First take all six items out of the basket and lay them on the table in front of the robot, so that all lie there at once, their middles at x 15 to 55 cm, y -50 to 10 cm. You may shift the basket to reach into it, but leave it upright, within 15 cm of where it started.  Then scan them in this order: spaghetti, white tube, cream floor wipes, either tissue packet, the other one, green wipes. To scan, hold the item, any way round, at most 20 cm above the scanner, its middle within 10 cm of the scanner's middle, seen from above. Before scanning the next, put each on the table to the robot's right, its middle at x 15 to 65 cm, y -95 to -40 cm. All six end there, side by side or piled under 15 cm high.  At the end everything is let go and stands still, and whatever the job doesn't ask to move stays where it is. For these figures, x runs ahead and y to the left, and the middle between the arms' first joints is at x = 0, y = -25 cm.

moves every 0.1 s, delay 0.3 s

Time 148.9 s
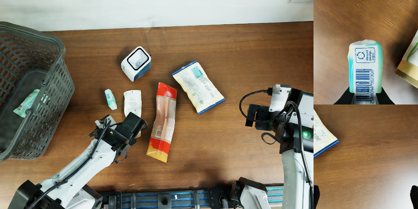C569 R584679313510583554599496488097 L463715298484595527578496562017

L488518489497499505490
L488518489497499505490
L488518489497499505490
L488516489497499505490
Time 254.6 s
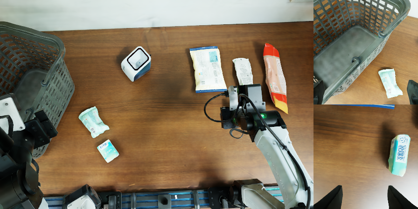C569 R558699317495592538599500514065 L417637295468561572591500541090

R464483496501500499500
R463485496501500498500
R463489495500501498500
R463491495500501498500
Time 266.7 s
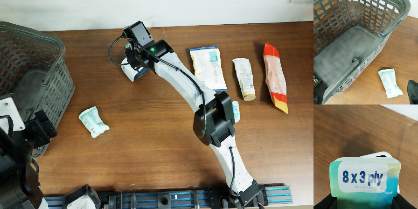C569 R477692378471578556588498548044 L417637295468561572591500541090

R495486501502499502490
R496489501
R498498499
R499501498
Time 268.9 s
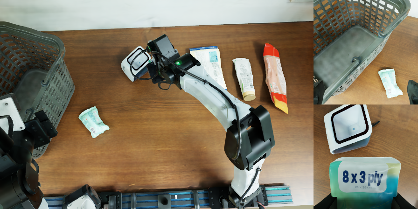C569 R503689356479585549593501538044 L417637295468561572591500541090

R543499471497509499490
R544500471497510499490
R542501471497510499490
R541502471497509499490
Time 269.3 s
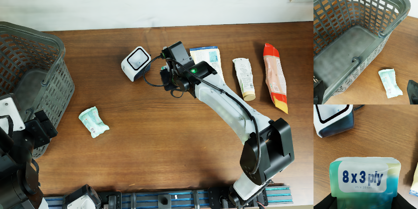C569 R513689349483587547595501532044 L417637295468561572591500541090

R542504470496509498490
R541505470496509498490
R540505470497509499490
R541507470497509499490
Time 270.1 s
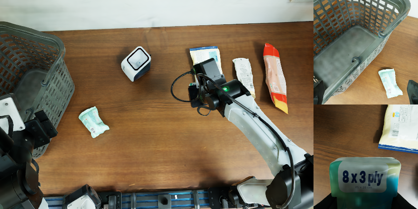C569 R539691331494591541599500517044 L417637295468561572591500541090

R537511469495506499490
R537513469495505499490
R535514469495505499490
R535516469495504498490
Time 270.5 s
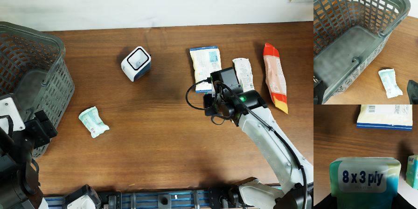C569 R549693324497593538600499509044 L417637295468561572591500541090

R535517469495504498490
R534518470495504498490
R533521471495504499490
R533524472495504499490
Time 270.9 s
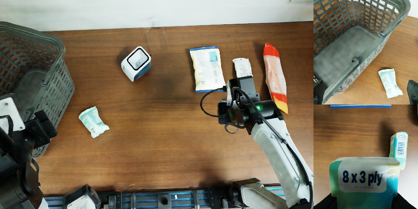C569 R563696315502594533600498501044 L417637295468561572591500541090

R532525473494503499490
R529529478495502499490
R527532483496502499490
R525535483495502499490
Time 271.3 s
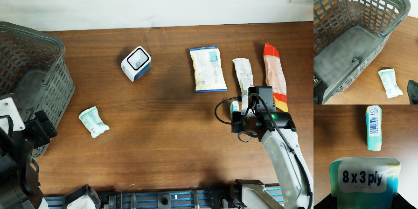C569 R574701308505596527600496494044 L417637295468561572591500541090

R518539487495501499490
R512540492495500500490
R507537493495500500490
R505532492495501501490
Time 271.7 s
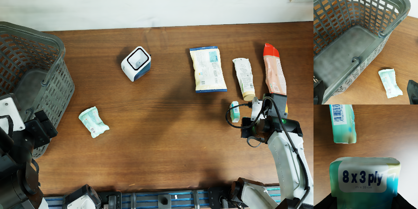C569 R584711307508596526599494489044 L417637295468561572591500541090

R502523490496501501490
R500520489497501501490
R499519489
R498519488
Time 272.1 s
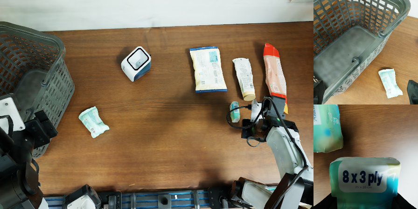C569 R586719308508597523599494490044 L417637295468561572591500541090

R498518488
R498517489
R498517489
R498517488
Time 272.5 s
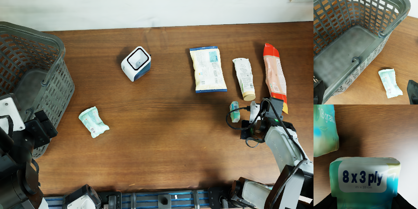C569 R586722308508597523599494490044 L417637295468561572591500541090

R498514487
R498511488
R498509488
R498508489
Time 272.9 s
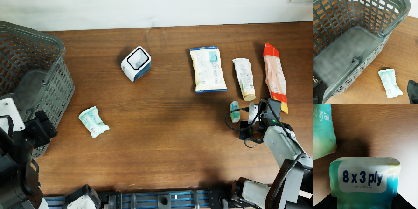C569 R586725308508597523599494490044 L417637295468561572591500541090

R498508489
R498507489
R498505492
R499502496500500500528
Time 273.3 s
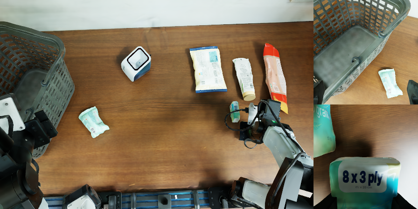C569 R586726307508597523599494490044 L417637295468561572591500541090

R500500499501500500528
R500499500501500500521
hold
hold
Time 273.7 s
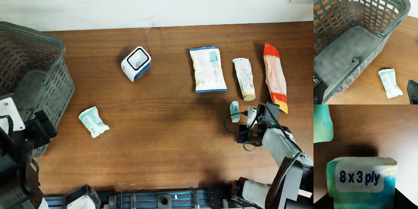C569 R585728305508598521599494489070 L417637295468561572591500541090

hold
hold
hold
hold
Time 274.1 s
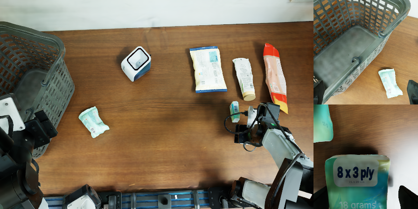C569 R585727305508597521599494489071 L417637295468561572591500541090

hold
R501487500
R502474500
R500453505
R498436515505499498500
R484430519507497498500
R469434517507495499500
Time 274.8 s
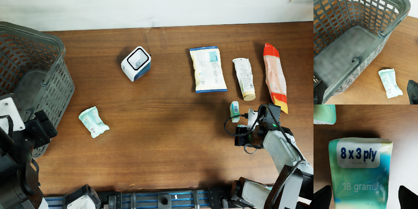C569 R584720301506598516599496490071 L417637295468561572591500541090

R463450514506496499500
R463463512506498500500
R465472509504500500500
R465476508504500499520
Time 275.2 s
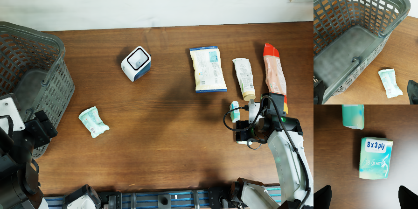C569 R573702304503598521600497500071 L417637295468561572591500541090

R463478508505500499520
R463480507505501499509
R462482507504501500500
R461485508504501500500
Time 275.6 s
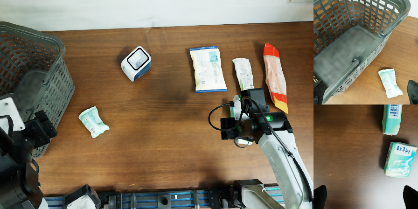C569 R560697304500597523600498508090 L417637295468561572591500541090

R461487507504501499500
R460489507504500499500
R460489508504500500500
R459490509504500500500
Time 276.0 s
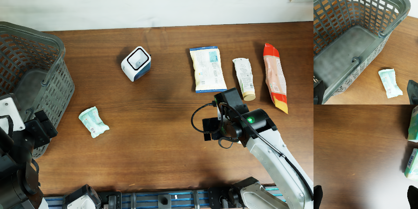C569 R547695304498597524599498514090 L417637295468561572591500541090

R457491510505500500500
R456492510506499501500
R456492509506499501500
R456493509505499501500
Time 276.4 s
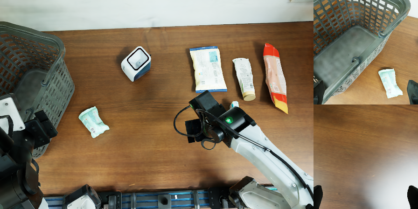C569 R532694304496597525598499521090 L417637295468561572591500541090

R454493509505498501500
R454494509505498500500
R454494508505498500500
R453495509506498501500
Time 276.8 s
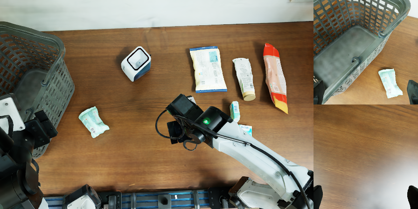C569 R519694304493596526596499527090 L417637295468561572591500541090

R453496508506497501500
R453497508505497501500
R452497508505497501500
R452498508505497501500
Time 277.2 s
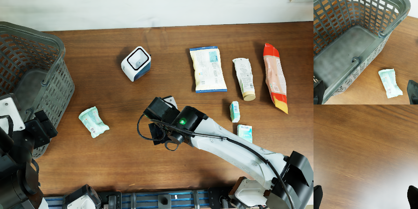C569 R505695304491596527594499533090 L417637295468561572591500541090

R451498507505496501500
R451499507505496502500
R451500506505496502500
R451501506505496501500
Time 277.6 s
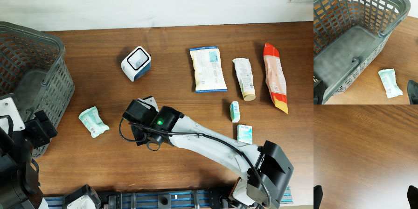C569 R489696305488595528592500540090 L417637295468561572591500541090

R451503506505496501500
R451504506505495501500
R452505506505495500500
R451506506505495500500
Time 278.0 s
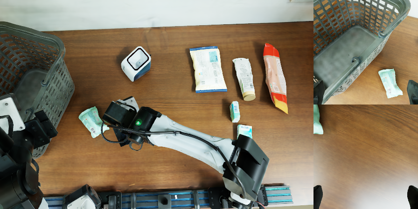C569 R476698306485595528589501545090 L417637295468561572591500541090

R452507505505494500500
R455511505505494499500
R456513505505494499500
R459514506504495499500
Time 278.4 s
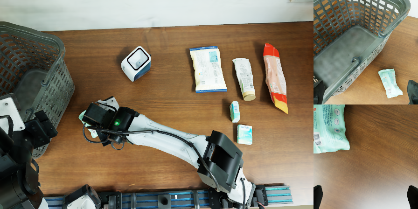C569 R459701307480594529586502551090 L417637295468561572591500541090

R470510504504496498500
R478513505504497498500
R483514505503498499500
R484516506503498499500
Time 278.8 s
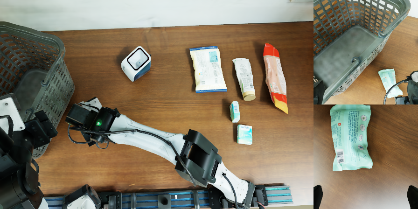C569 R448705309479593529584502555090 L417637295468561572591500541090

R485516506503499499500
R486513506503499499500
R488510505503499500500
R489509505503499500500
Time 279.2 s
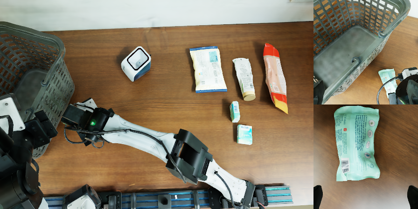C569 R445710310480593529583500556090 L417637295468561572591500541090

R490509505503500500500
R490511505
R490510505
R491507505
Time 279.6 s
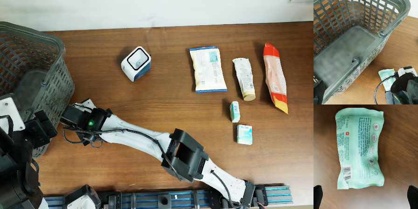C569 R443712311479593529582501557090 L417637295468561572591500541090

R492504504
R493503503
R494503503
R494503503
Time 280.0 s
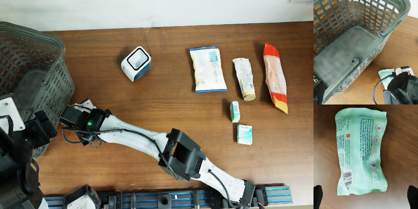C569 R442714311479593529582500557090 L417637295468561572591500541090

R494503503
R497503502
R499502501
hold
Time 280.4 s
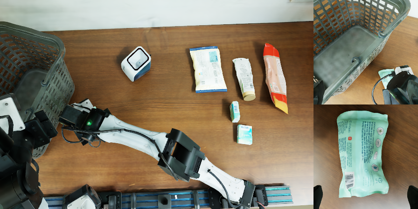C569 R441714312479593530582501557090 L417637295468561572591500541090

R498499499
R499500498
R500501498
hold
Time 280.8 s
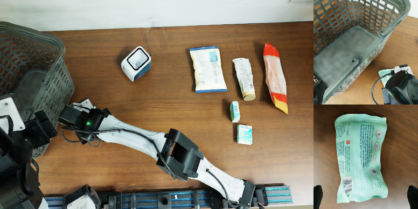C569 R441714313479592532583499556090 L417637295468561572591500541090

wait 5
R496512504
R492522507
R490527509501500500500
R491522510
